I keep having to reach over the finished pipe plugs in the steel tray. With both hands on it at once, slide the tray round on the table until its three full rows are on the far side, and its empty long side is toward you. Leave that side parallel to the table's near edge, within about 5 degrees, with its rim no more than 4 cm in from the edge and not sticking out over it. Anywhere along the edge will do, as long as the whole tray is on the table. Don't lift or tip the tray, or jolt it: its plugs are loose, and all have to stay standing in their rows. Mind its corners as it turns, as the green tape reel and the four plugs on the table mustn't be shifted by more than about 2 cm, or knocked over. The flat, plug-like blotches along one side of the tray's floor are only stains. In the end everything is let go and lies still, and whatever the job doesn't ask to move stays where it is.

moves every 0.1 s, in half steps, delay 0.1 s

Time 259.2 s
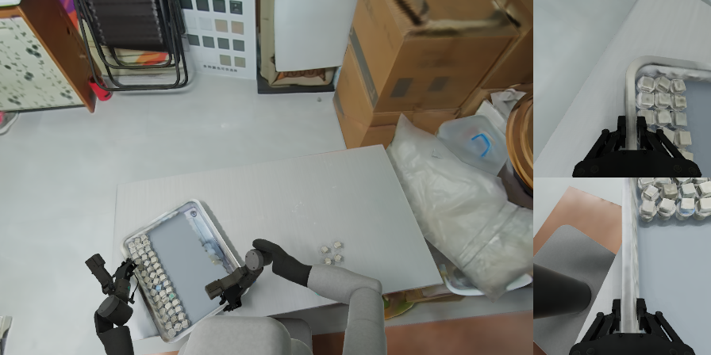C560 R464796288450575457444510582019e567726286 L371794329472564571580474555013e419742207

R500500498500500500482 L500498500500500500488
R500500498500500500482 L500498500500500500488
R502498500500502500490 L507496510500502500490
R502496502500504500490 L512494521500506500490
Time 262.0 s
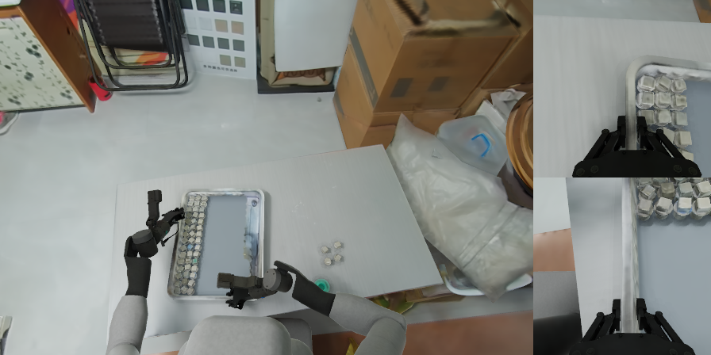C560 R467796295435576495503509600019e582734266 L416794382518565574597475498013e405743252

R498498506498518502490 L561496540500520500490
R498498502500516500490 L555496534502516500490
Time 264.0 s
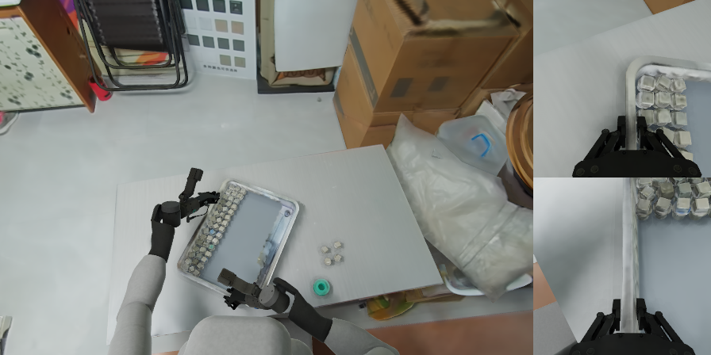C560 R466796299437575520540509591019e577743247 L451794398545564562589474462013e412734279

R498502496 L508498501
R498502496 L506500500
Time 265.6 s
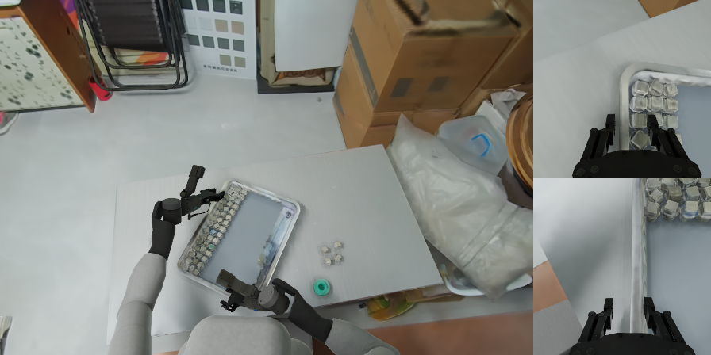C560 R465792296437575517539512591037e578743248 L453789399547564561588474460038e412734279

R521458535508490497500 L479468482501510508500
R527476538510484497500 L483486465503516512500
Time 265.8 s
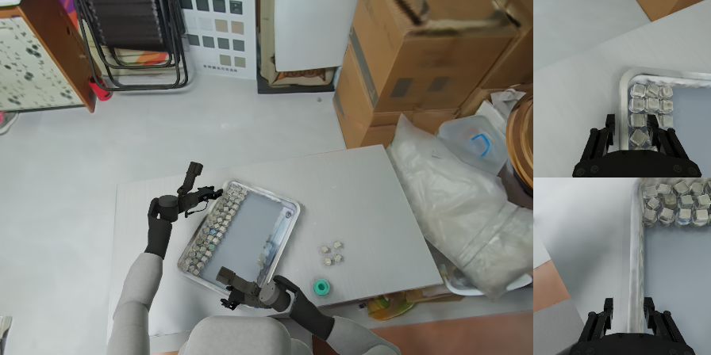C560 R466788298436575516537512592037e579742250 L452784398548564560587475458038e409733279

R539486545514478495500 L486498445501524518500
R546488551514472495500 L487502431500528522500
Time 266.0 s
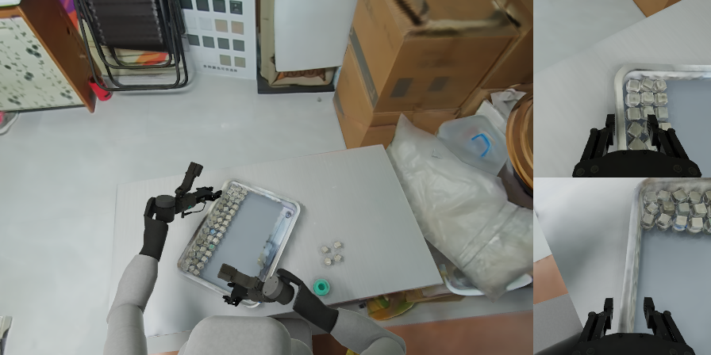C560 R469786300435575513530509595037e582738255 L451782394549565557585479451038e405732277

R550486556514472493500 L485498429502530524500
R550486558516472493500 L487498427502530524500
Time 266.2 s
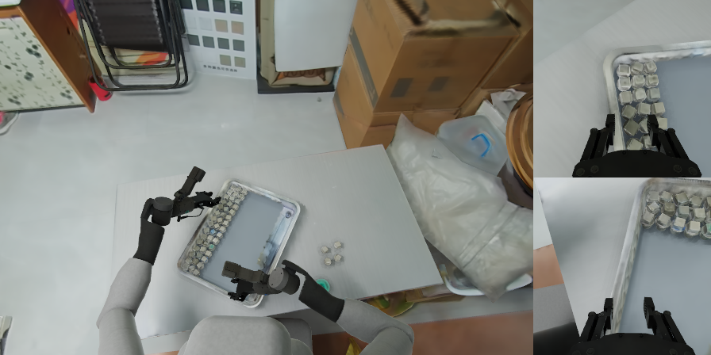C560 R473784303435575507518506598037e586733262 L451781387550569552580485442038e400731274

R548486557516470495500 L485500427502530524500
R550488556516470493500 L487500429504532524500
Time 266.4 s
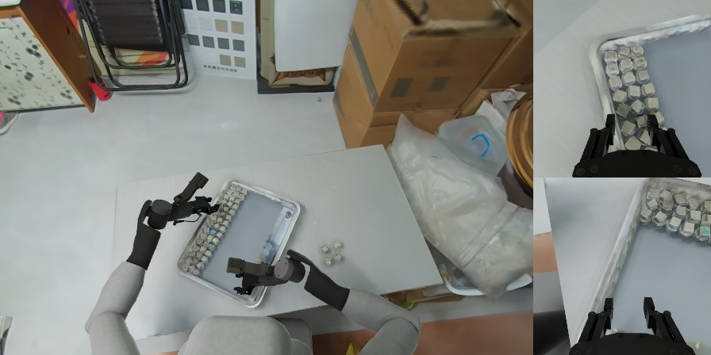C560 R477783307435576503507502600037e590727267 L451781379551572547574492433038e395729271

R548488557514472493500 L485502429504532524500
R546488555514472495500 L487502429502530524500
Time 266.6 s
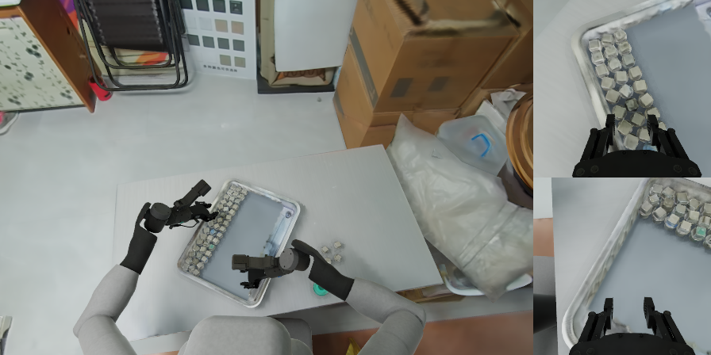C560 R482782311437577498494498600037e592722272 L450780372550576542566498425038e390726269

R548492557514472495500 L487502429502530524500
R548492557514472495500 L487502429502532522500
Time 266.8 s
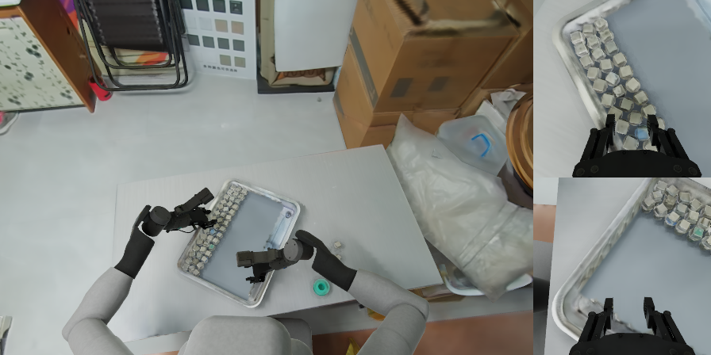C560 R486781314438578493483495598037e592718275 L450780364549579537556504418038e385723267

R546492557514472495500 L487504431502532522500
R544494555514472495500 L487506431504530524500
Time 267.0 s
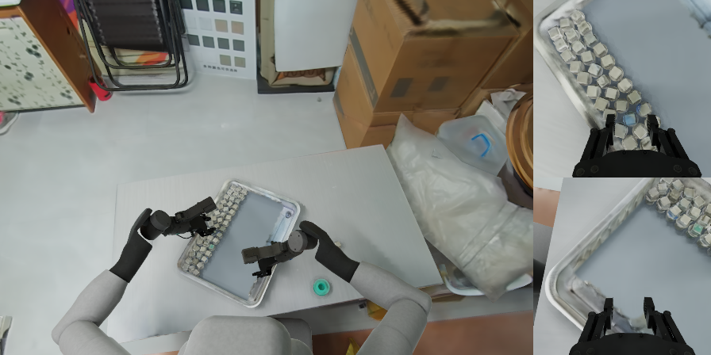C560 R491781318441580489471492595037e592715278 L450780357547582532546508411038e381720265

R542496553514470497500 L487504431504530524500
R542496553514470497500 L487506431502532522500
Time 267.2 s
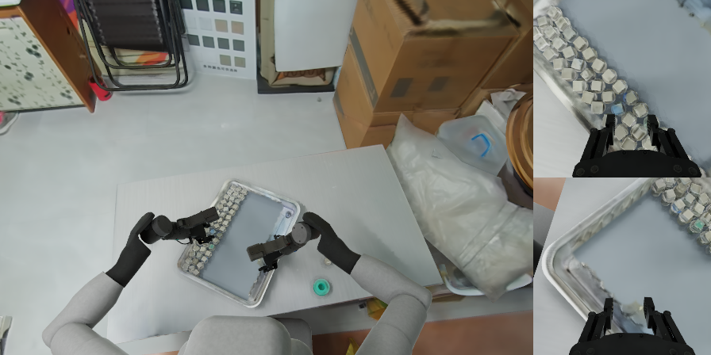C560 R495781322443581485460489591037e591713281 L450781350544586528534512407038e378717263

R542498553514472495500 L487510433504532522500
R540498553512472497500 L487510433504530522500
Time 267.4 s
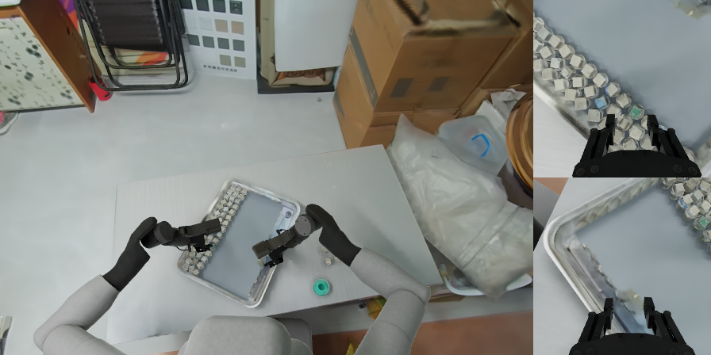C560 R500782326447582481449487585037e590711284 L449781342540588523522515404038e376714262

R540500551512472497500 L489510429502530522500
R542502553514472497500e479462538 L489510431504532522500
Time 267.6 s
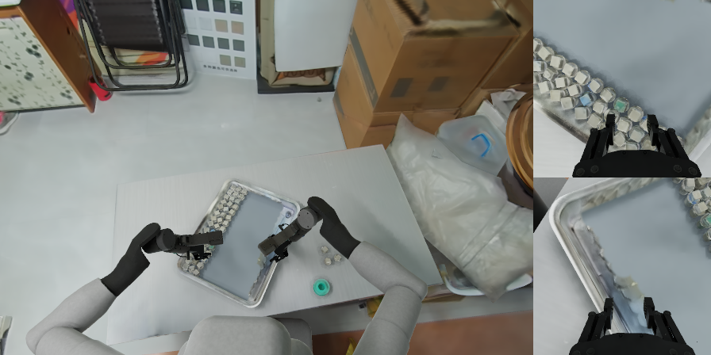C560 R504782330450584477439485578037e588709287 L449782335536591520510517402038e374711261

R540502551512470497500e475458540 L489512433504532522500
R542502553512470495500 L489514433502530522500
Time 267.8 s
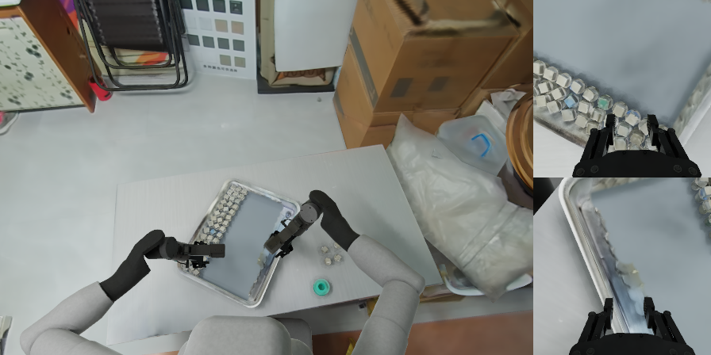C560 R509783334454585475430483570037e585706290 L448783327531593517496519402038e372709259

R536502547512474497500 L491514438501528520500
R529502542510480497500 L492512448503524518500
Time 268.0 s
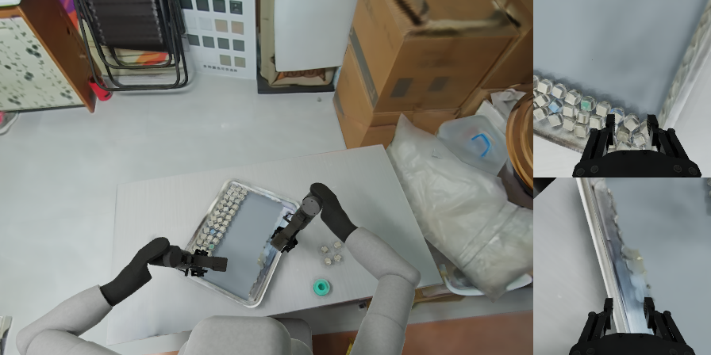C560 R513784338458587472422482560037e582704293 L448785320526595514484519403038e371707259

R523500534508484497500e478470524 L491510459503518514500
R510496523506490500500e488464521 L492506477501510508500
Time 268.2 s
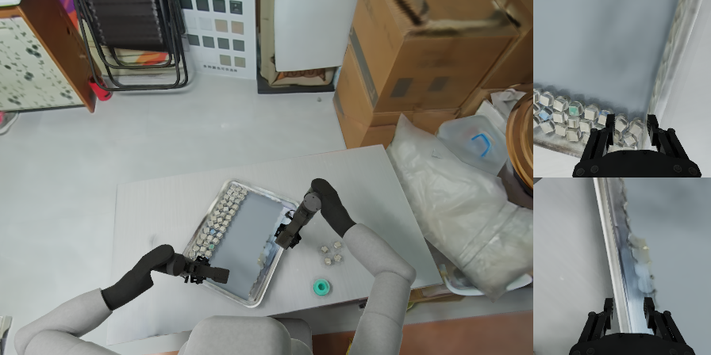C560 R516785340462588471418482554037e580703295 L448786315522597513475519405038e371707258

R512496523506492500500 L491504483501508508500
R512498521506492502500 L491506483503508508500
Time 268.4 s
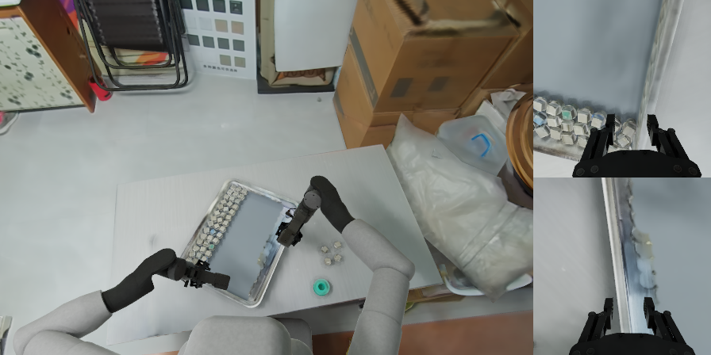C560 R518785342464588471416482550037e578700297 L448786313520597512471518406038e371706258

R508496521506492502500 L491506483501508508500
R505496520506494502500e487472515 L489506487501506508500e496486506
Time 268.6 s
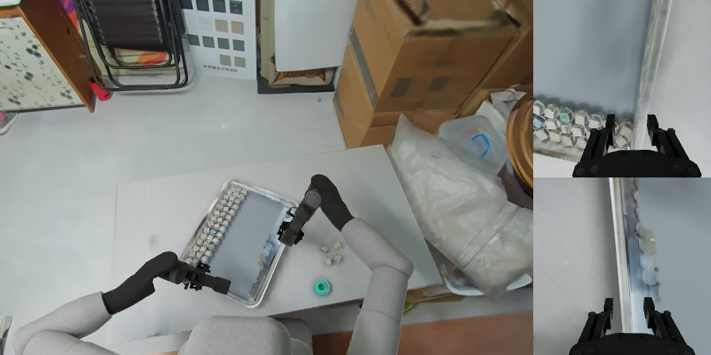C560 R519786343465589471414481547037e577699298 L448787310519598512467518407038e370706258

R503494518504494502500e487468515 L491504491502506506500e496484506
R509494517504494498500 L489502493502506506500
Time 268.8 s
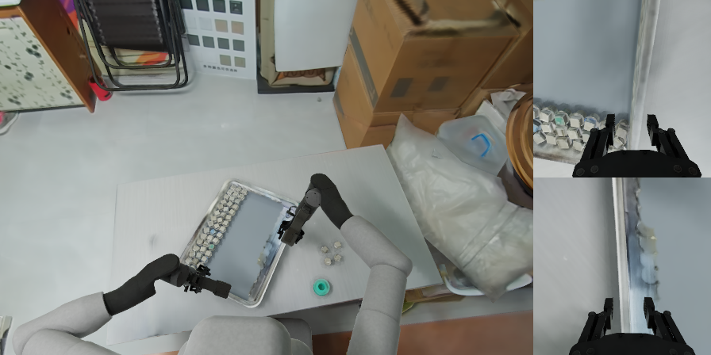C560 R519786344464589471413480545037e576698299 L448787309517598512465517408038e370705259

R505496516504496500500 L489504493500504506500
R501496514504496502500 L491504491500504504500
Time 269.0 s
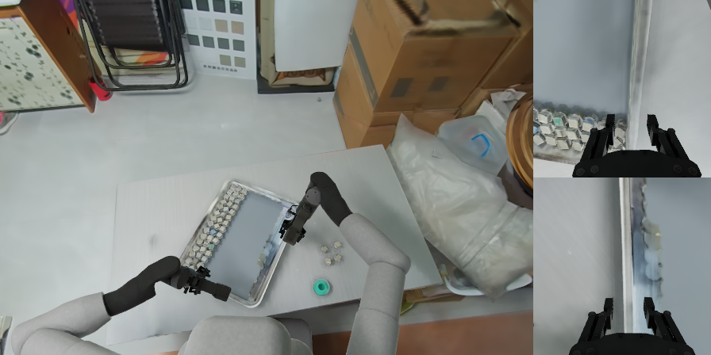C560 R521786345467590470411481542037e575696300 L447787307516598511462517409038e370704259

R503494514e491480509 L494502494502504504500
R497494512e493480509 L492502499
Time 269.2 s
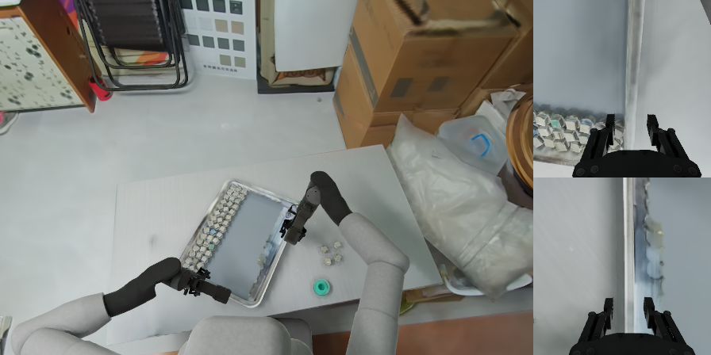C560 R522786345467590470411481541037e574696300 L447787306515598511460517410038e370704259

R499494512 L492502503
R495492508 L490502505
